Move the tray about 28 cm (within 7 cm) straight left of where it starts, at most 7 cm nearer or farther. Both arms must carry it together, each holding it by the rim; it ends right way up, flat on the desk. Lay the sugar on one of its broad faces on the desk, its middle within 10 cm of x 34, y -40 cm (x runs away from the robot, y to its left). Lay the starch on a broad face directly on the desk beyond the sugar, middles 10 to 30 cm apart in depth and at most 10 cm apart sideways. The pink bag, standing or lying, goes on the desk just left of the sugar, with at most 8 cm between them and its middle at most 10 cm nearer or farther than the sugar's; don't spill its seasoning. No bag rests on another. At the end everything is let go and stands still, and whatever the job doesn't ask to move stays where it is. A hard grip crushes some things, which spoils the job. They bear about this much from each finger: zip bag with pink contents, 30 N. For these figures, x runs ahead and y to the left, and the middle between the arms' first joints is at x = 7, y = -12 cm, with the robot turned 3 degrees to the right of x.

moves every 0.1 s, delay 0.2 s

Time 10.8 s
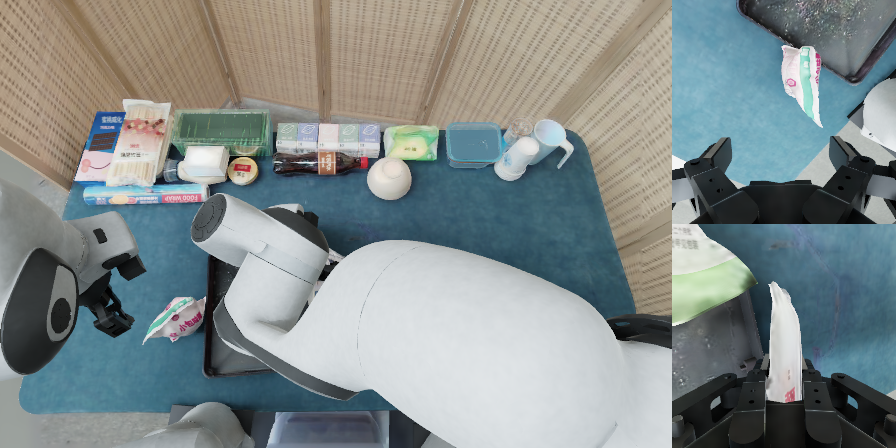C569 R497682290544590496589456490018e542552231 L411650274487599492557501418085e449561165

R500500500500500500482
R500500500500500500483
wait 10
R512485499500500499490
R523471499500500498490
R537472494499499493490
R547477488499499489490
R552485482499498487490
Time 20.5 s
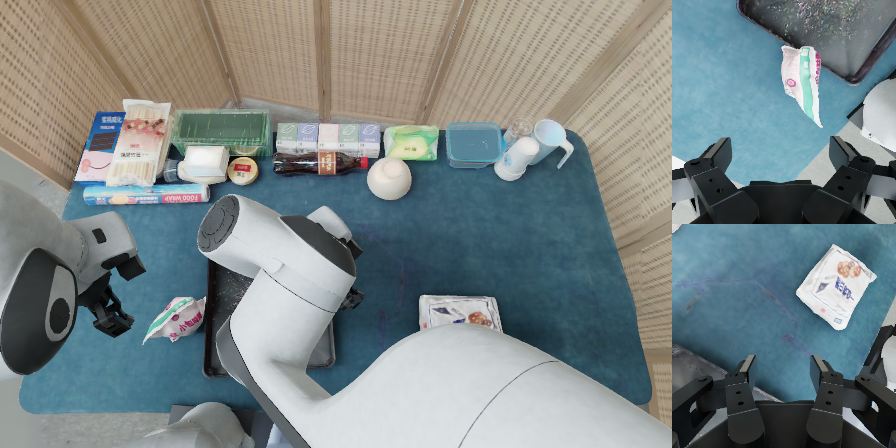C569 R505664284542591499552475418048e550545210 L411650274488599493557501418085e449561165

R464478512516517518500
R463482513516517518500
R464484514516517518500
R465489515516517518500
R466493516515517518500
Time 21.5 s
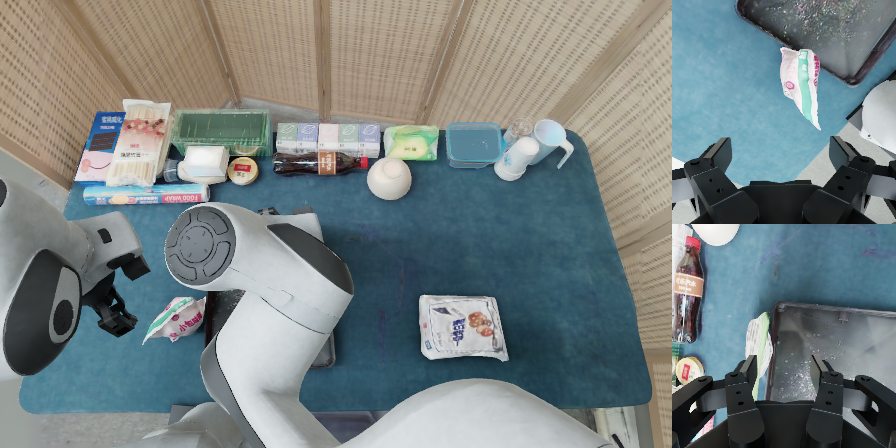C569 R478654297507595529515528405048e551545205 L414652274487599491557501418085e446561165

R491507510505506506500 L519519500
R491506510506505505500 L518518501503500499500
R492506509505504505500 L516517501503500499500
R493506508504504504500 L515516501503500499500
R495505507503503504500 L513515501503500499500
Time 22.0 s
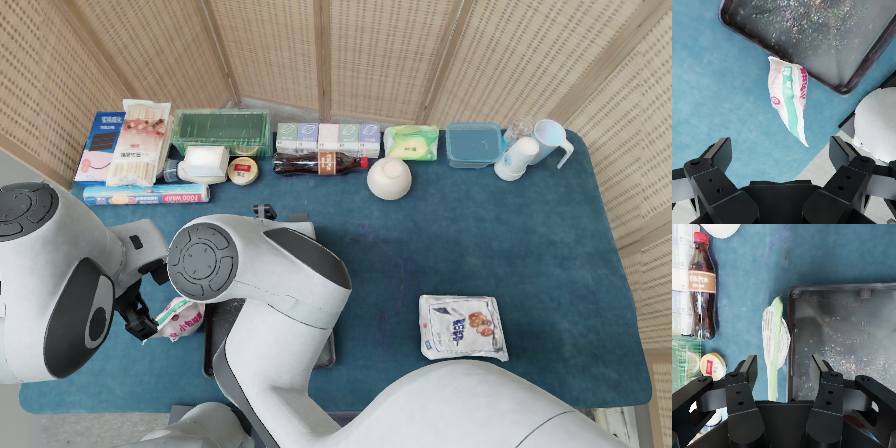C569 R473656301503593536506536407048e550545208 L420657273486599490557500418085e444561164

R495504507503503503500 L513515501503500499500
R495504507503503503500 L513514501503500499500
R495504507503503503500 L512514501503500499500
R496503505502502502500 L510512502503499499500
R498502505 L508510502503499499500e499502498
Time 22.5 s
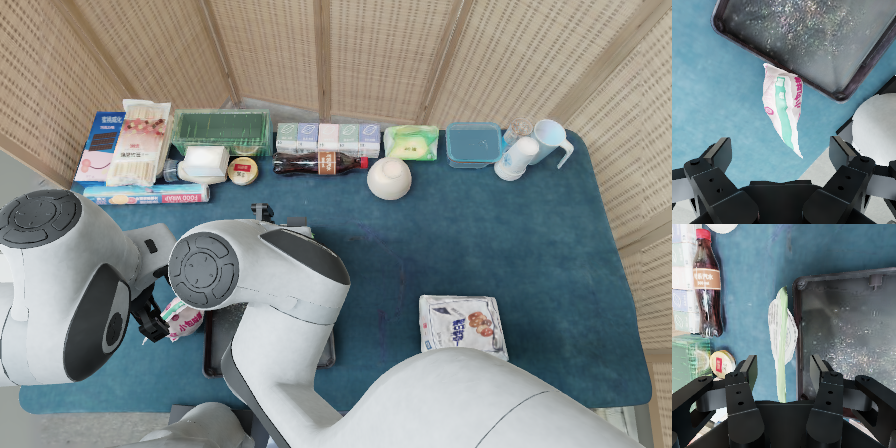C569 R472657302501592539501539408048e549545209 L423659272486599490557500418085e444561164

R499502504 L506509502503499499500e499502498
R499501504 L505508502503500499500
R499501504 L504508502503500499500
R499501504 L503508502503500498500
R499501504 L502507501
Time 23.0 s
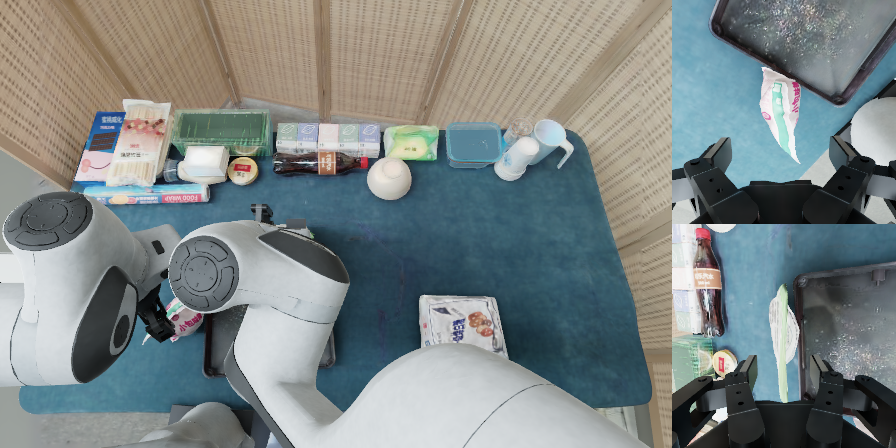C569 R471657302501592539500539408048e549545210 L424660273486599491557500418085e443561164

R499501503 L502505500
L501502500
hold
hold
L499498500
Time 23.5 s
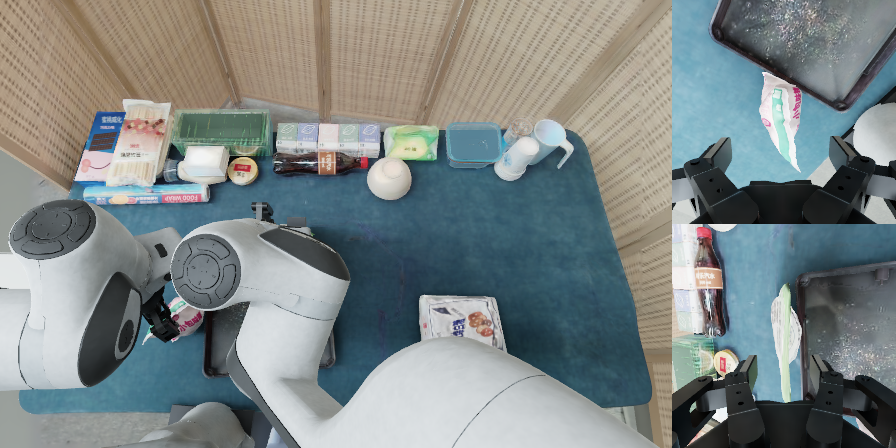C569 R471658303500592540500540408048e548546211 L425662273488599492557501418085e443561164

hold
hold
hold
hold
hold
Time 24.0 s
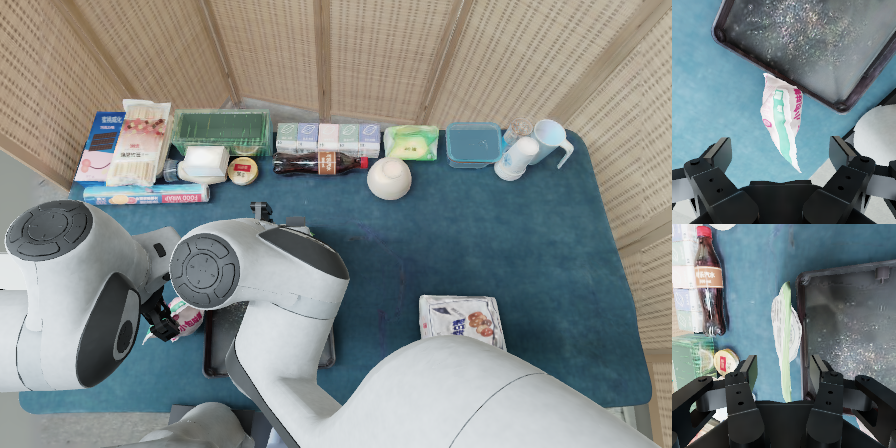C569 R471658303500592540500540408048e548546211 L425661273488599493557502418085e443561164

hold
hold
hold
hold
hold
hold
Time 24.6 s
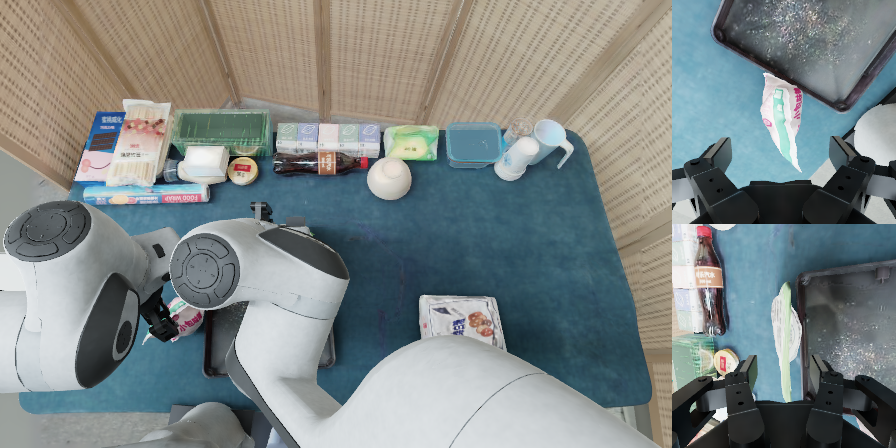C569 R471658303500592540500540408048e548546212 L424661273488599493557501418085e443561164

R501513506 L499514498
R501527512 L496527498497500500500
R500526511 L497527498499500501500
R498532513 L495525498e387505511
R496522510 L497525499e351522511
R495516509 L503523502e355528510
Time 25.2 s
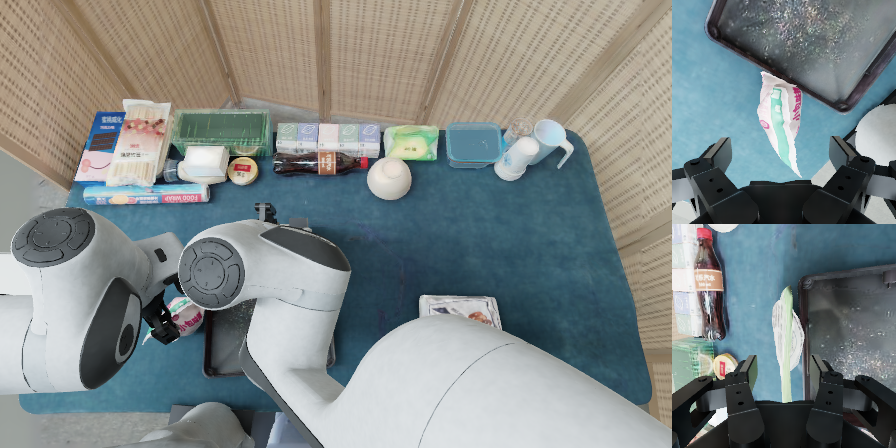C569 R472664306501591540501540409048e547546216 L422666272488599492557500418085e435561165

R495517510 L506528500e357540514
R496518512 L505529499e376547517
R497520512 L503526500e401548516
R497520512 L501520501
R497518511 L498513502502497501500
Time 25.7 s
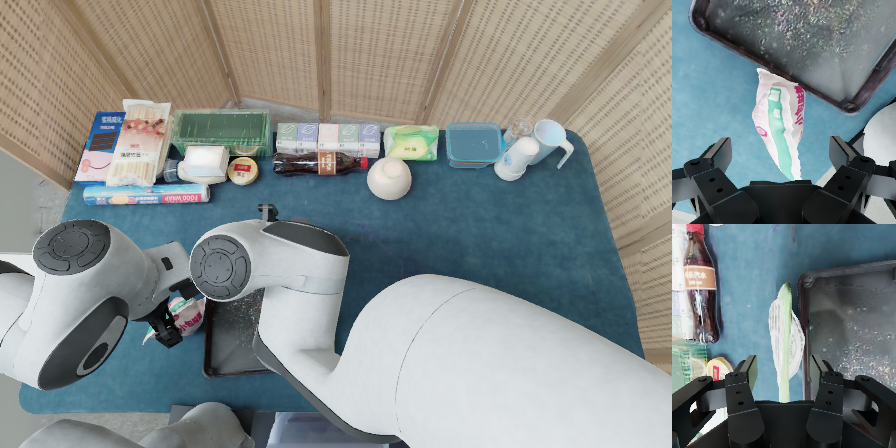C569 R472670308501591540501540409048e546548224 L423676271488599491555499417085e401568169

R496515509 L495509503502497502500
R496512508 L494508503502497502500
R496511507 L494508502501497503500e477521505
R497510507 L495508502501498503500
R497510507 L496508502501498503500
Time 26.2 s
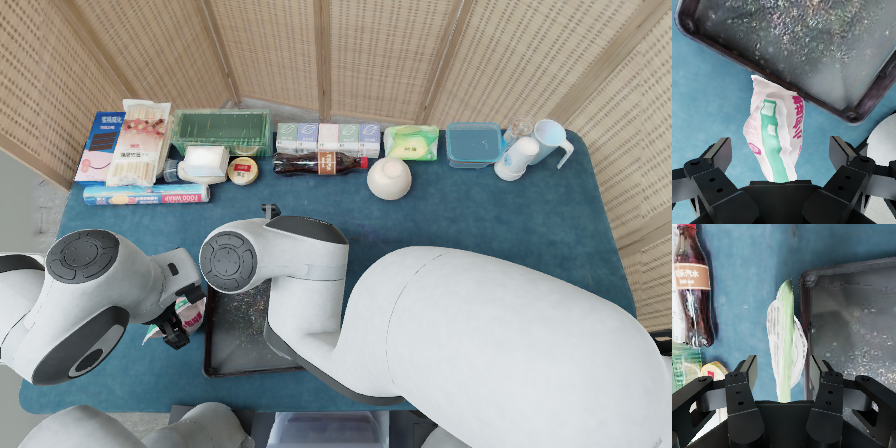C569 R472675311501592540500540408048e545550230 L423680270491599492556498417085e385578171

R497508506 L496506503501498504500e483515507
R497505504 L496504502501498504500
R497503503 L496501503501498504500
R497501502 L496500503501498504500e494504505
R497500502 L495500504501497504500e497500505
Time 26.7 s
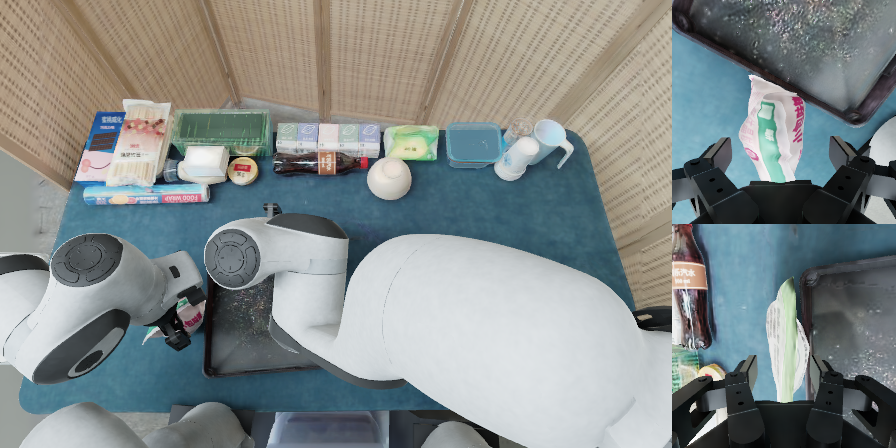C569 R472678312501592540500540408048e544551233 L423683270491599491556498417085e381583172

R497500502 L494501503501497504500
R497501502 L495501503501498504500
R498501501 L496500502
R498501500 L498500502e500498503
L499499502e502497501
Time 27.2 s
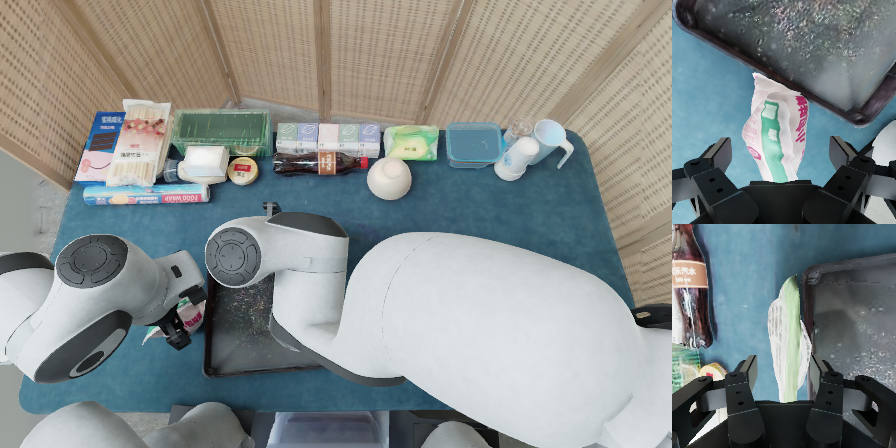C569 R471678312500592540500540408048e544552233 L422683271487599492557501418085e379584172

L499499502e504496499
L498499502e504495499
L498499501e504495499
hold
Le504495499
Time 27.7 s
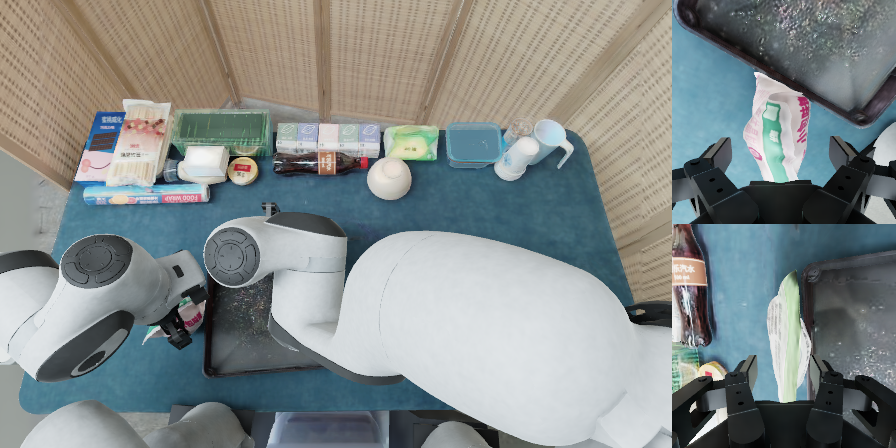C569 R471678312500592540500540408048e544552233 L422683271487599492558501418085e378585173

Le505494500
Le506492500
Le506490501
Le507489501
Le507489501
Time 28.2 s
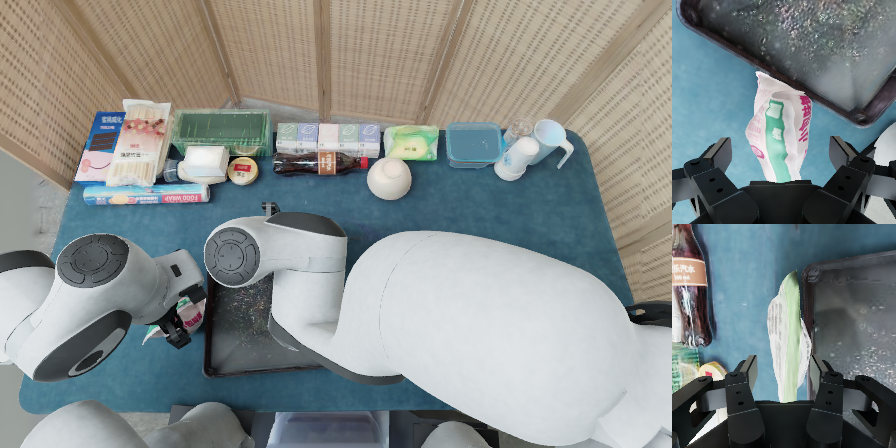C569 R471678312500592540500540408048e544552233 L422682271488599493558501418085e378586172

R501500500500500500460 L500500500499501500464
R501500500500500500460 L500500500500500500464
R501500500500500500460 L500500500500500500467
R501500500500500500466 L500500500500500500477
R501500500500500500475 L500500500500500500486
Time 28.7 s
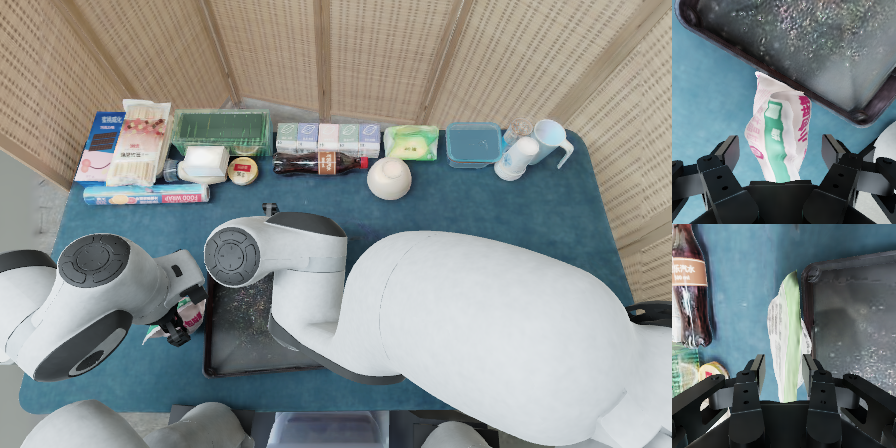C569 R471678312500592540500540408020e544552233 L422683271487599493557501418058e378586173

R501500500500500500485
R501501498500500500490
R501502497500500500491
R501502497500500500492
R501502497499500500492
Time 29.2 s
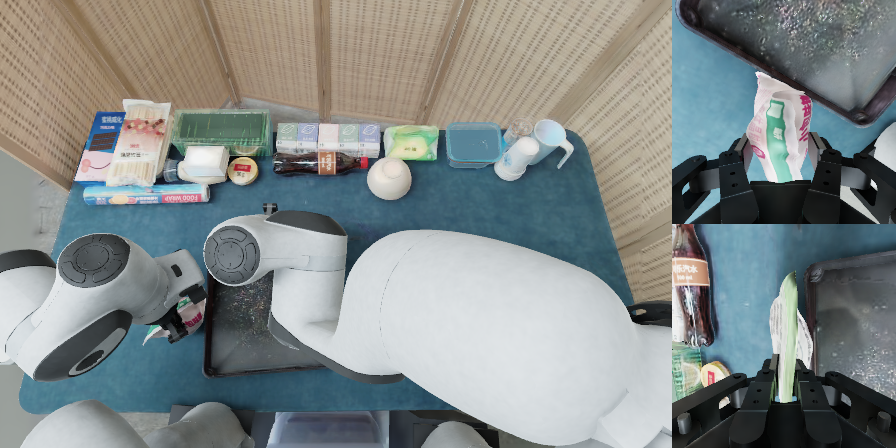C569 R471678313500592540500540408008e544552233 L422682271487599493557501418049e378586173

R501502497
R501502497
R501501497
R501501497
R501501497
R501501497
R501501497
R501501497
R501501497
R501501497
R501502498
R501502498
R501502499
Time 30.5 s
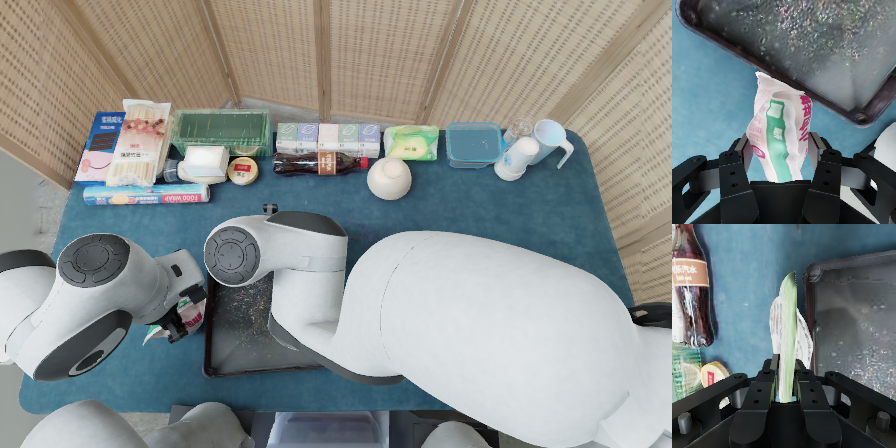C569 R471678313500592540500540408007e544551232 L422682271487599493557501418049e378586173

R501502499
R501487502
R502472505
R503458509
R503458511
R513453513504495498493 Le496506500
R522451513504491497493 Le495508500
R526454512504490497493
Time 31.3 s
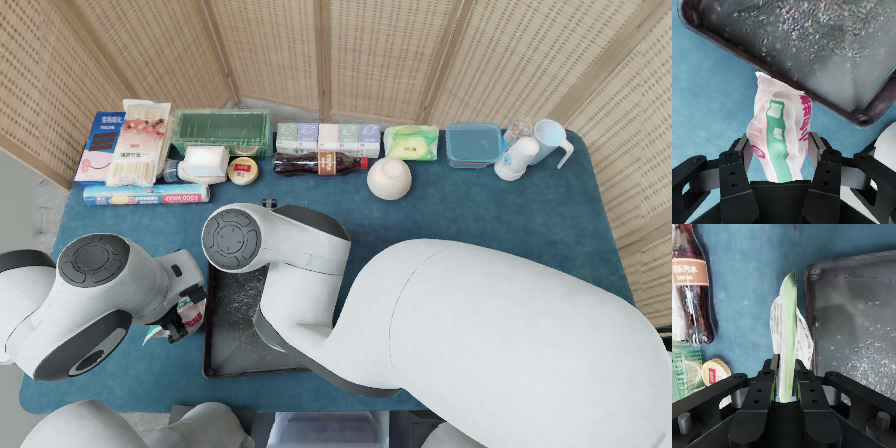C569 R471671313498593536499536407007e546550228 L422682271487599493557501418049e378586173

R536463508504486498493
R542473504504481498493
R538481502504483499493
R540484501504482499493 L498485500
R539485500504481499493 L496470500e497519487
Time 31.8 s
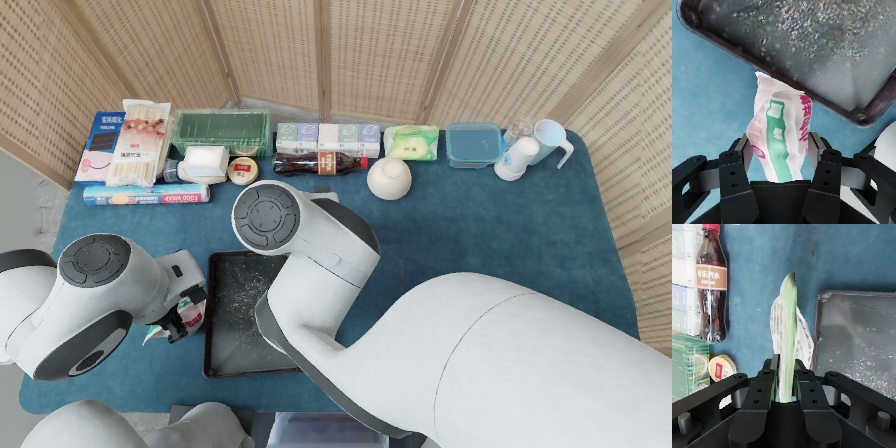C569 R482663314493594534515535407007e549546217 L422682271487599493557501418049e377588172

R535484500504481499493 L495462501e498520485
R536484499504480499493 L502452504
R536484498504478500493 L509449504502499498500
R530484498504480500493 L511454503
R528484499504480500493 L524467503501498499500
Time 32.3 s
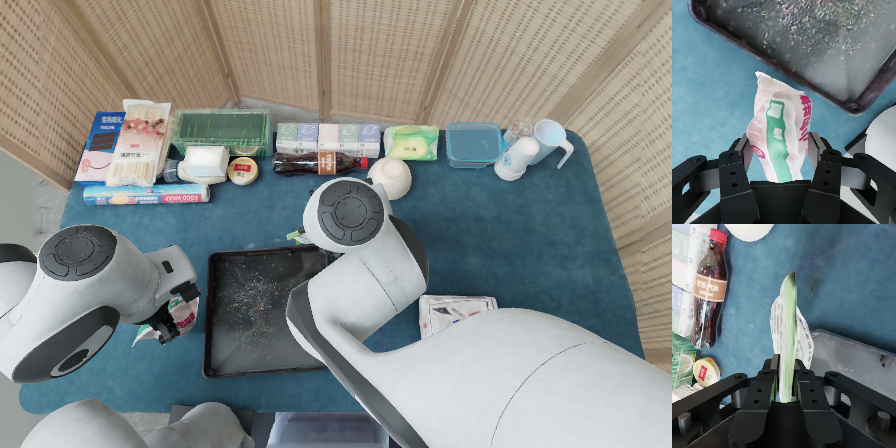C569 R498664313487594531535534413007e554545209 L421672270487599491559501419049e375592171

R526484499504481501493 L536479503501496499500
R526485499504480501493 L546488502500494500500
R519485500503484501493 L540492502500495501500
R520487500504484502493 L541495504500494502500
R522487500504483503493 L543496505500493502500
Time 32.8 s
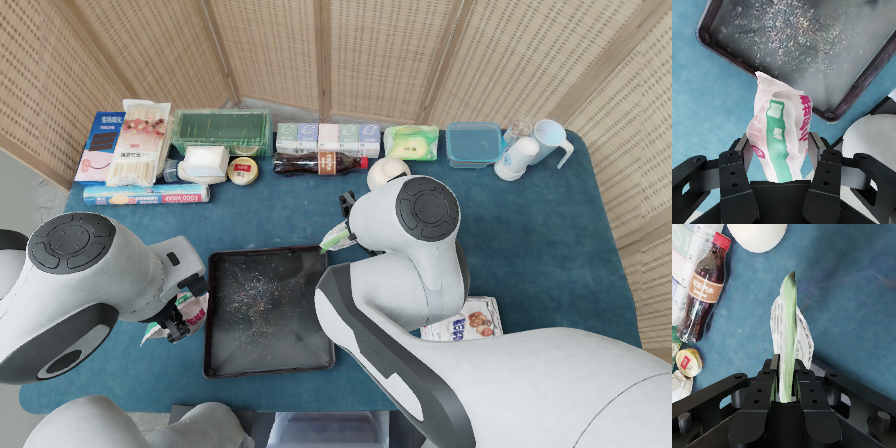C569 R512664311481594529552535422007e560544205 L432665270489599492561500421049e372592176

R526488499504482504493 L547496506500492501500
R520488500503485503493 L538496507500494502500
R521489501504485505493 L540497508500494502500
R521489501504484506493 L542497508500493502500
R525491502505483508493 L548497508500492502500
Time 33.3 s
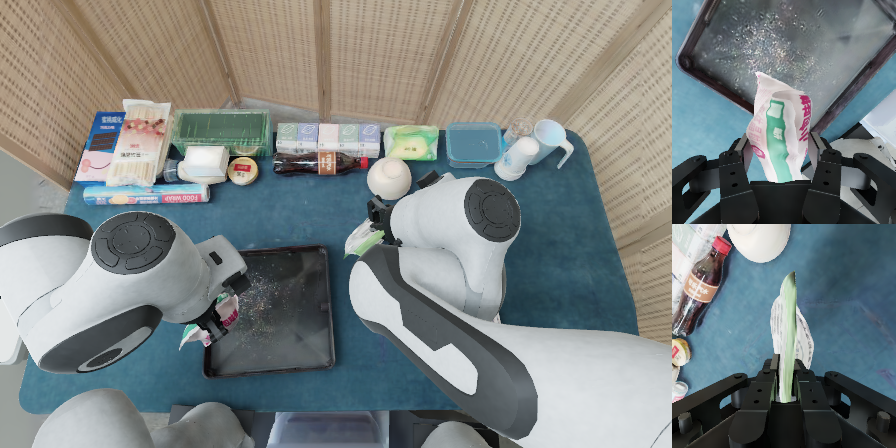C569 R524665311474593527563538432007e566544203 L447665269490599490566499425049e370584190

R519490502504485507493 L540497508501493502500
R520490503505486508493 L542497509501494503500
R519491504506485510493 L544497509501493502500
R522492506507485511493 L550497509501492502500
R517491506506487510493 L542498509501493502500
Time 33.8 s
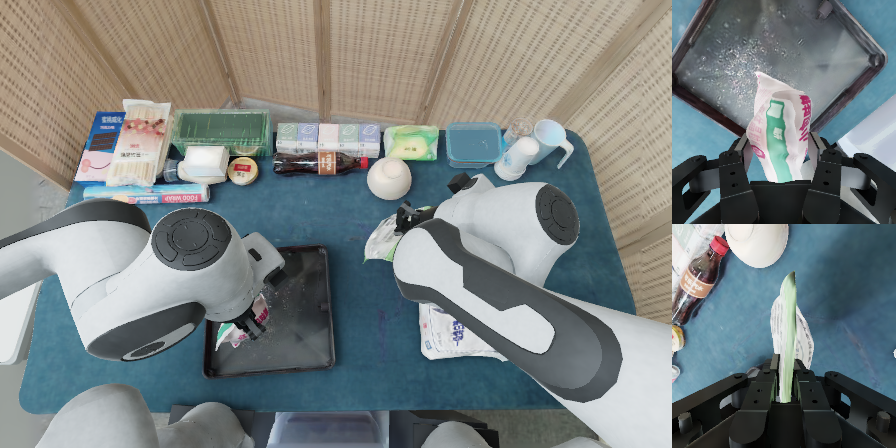C569 R536668310464590526569544443007e573545202 L461665269491599489571499430049e375574204

R518491508507488511493 L544498509501494503500
R517491510508488513493 L546499509501493502500
R520492512509487514493 L552499509501492502500
R516490515508489512493 L544499509501494502500
R518490517508490512493e509503513 L546500509502494503500
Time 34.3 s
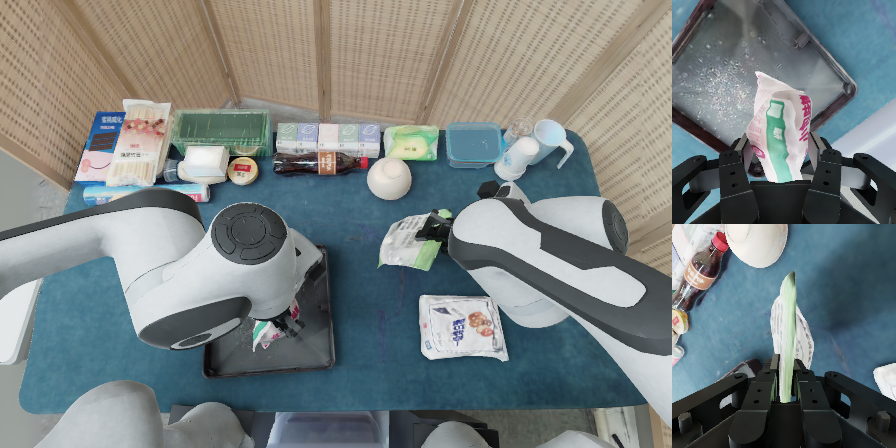C569 R546671308450583525569555454007e581547203 L476664269492599488576498435049e384564216

R518491519508490513493 L549500509502493502500
R522494520509490514493 L554500509502492502500
R521495520508491510493 L546501508502494502500
R525497521508491509493 L548501509502494502500
R522500519506491509493 L550502509502493501500
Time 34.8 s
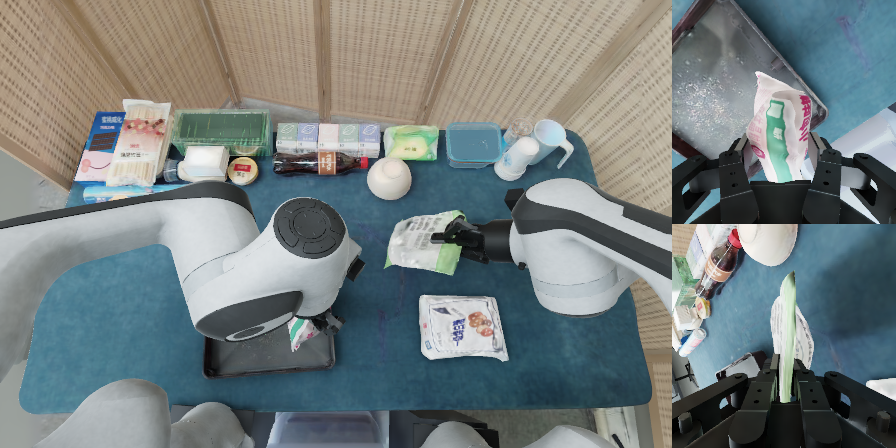C569 R554673308435571527562570464007e583548208 L491664270492599487580499440049e397556225

R519497520506492507493 L541502509502494501500
R524495521507491504493 L544503509502494501500e560480500
R521495521507491500493e402509571 L533503508502495501500
R516497518505491499493e418514564 L528503508502496500500
R521507513503490502493 L535503507503495500500
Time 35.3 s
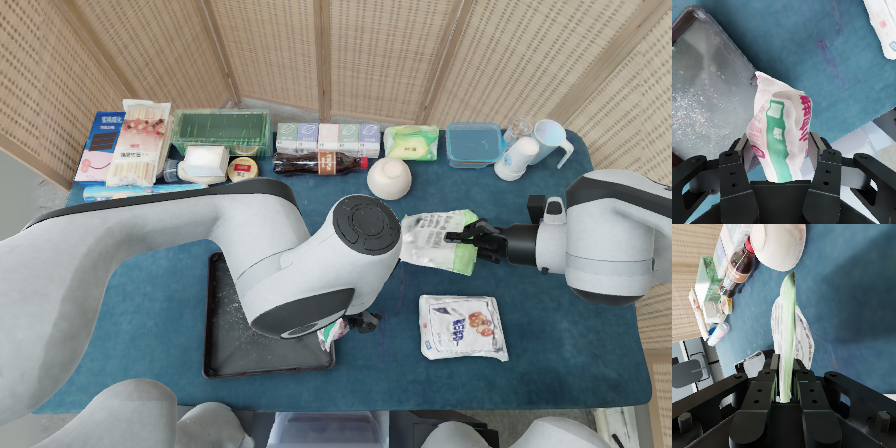C569 R561673311424558529552581472007e572548223 L503664270492599486583499445049e411550229

R525511511504489506493 L546503506502494500500
R531510512505489510493 L556503506502493500500
R529508512504491508493 L550504506503495501500
R529509512505490509493 L550513508503495501500
R528510513506488511493 L550521509503494501500
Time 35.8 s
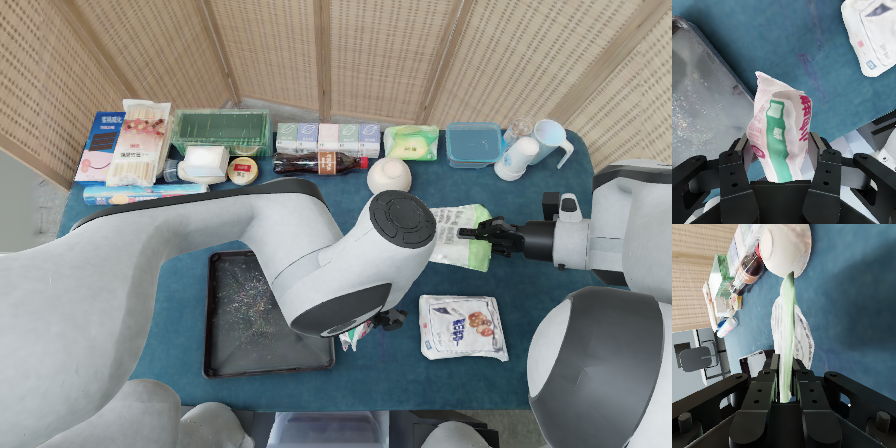C569 R570676312419551527547586480007e557556244 L514663270493599485586499449049e423547229

R519505513505489509493 L539520510503495500500
R512503512503491506493 L527516511503497501500
R504499510502493504493 L517511511503499500500
R497494510501493503493 L513507509
R495490510502494503493 L512504508
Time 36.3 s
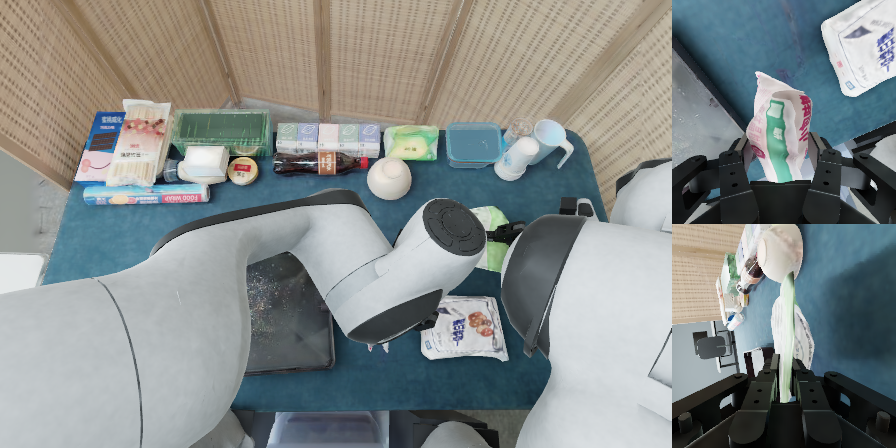C569 R578681313414544525542590485007e560566259 L524667270491599486589502454049e438546228

R496489509502495502493e503502502 L511504506
R499491507501496502493 L509504505
R500494503500497501493 L506504504
R501497499 L503503502
R501500496 L501501501
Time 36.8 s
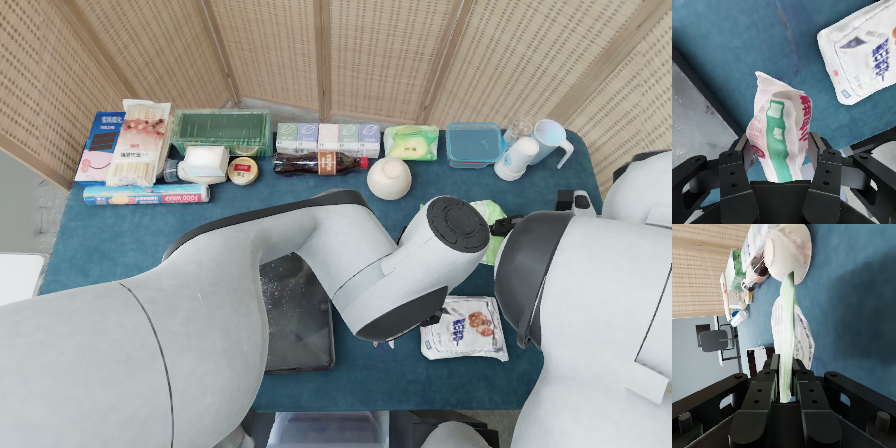C569 R576679316412542523540591489007e560567260 L526668272493599487589500454049e441546227

R500501495 L501500499
R499501496 L500499498
R499500498 L500499498
L500499498
L499499499
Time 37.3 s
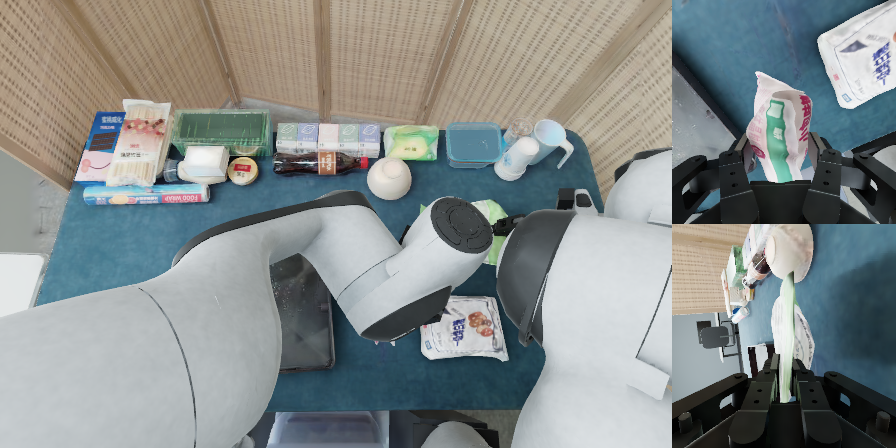C569 R577679315412542521540591489007e561568261 L527669272493599488589501454049e443546227

hold
hold
hold
hold
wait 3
L500499498
